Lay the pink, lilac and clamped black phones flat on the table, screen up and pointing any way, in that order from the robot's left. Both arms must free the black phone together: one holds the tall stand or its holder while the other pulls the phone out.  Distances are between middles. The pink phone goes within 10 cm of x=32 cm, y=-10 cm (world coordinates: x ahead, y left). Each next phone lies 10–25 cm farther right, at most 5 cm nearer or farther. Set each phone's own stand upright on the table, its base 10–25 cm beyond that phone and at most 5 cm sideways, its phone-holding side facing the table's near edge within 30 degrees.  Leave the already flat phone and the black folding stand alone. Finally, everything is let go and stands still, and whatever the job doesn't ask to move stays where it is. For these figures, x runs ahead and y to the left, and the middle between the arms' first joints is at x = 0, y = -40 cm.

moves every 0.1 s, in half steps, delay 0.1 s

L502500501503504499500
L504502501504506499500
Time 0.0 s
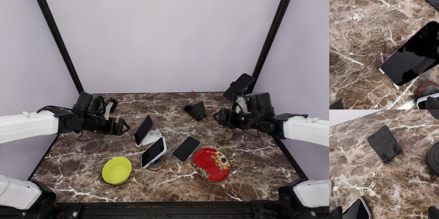C540 R561621383466559573592536515096 L447624372546573551588470465095

L508504503511516498500
L515504505520526497500
L522502510528536493500
L529496515535544491500
L536490519540550489500
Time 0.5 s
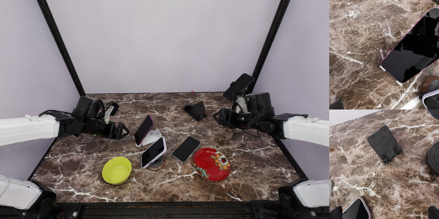C540 R561621383466559573592536515096 L447628371549572550585472456095

L540488519545554488500
L543486517545556488500
L541482515547558487500
L541480515547558487500
L540480512550560486500
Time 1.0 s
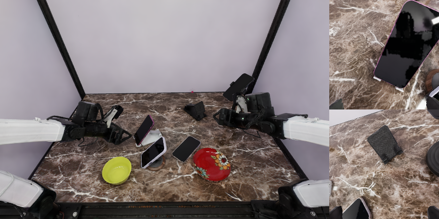C540 R561621383466559573592536515096 L450632373564562546569480431095

L547484512547556487500
L547484511543552488500
L542480507536540489500
L537476509529530489500
L532472511523522489500
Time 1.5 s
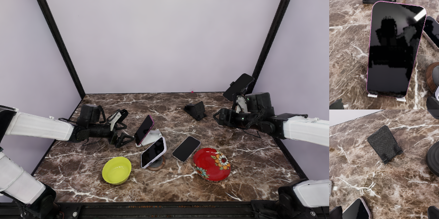C540 R561621383466559573592536515096 L456635375577552538548492413095

L532476511519518490500
L532480511516516491500
L533476514517514489500
L537472515517514489500
L535470515517514489500
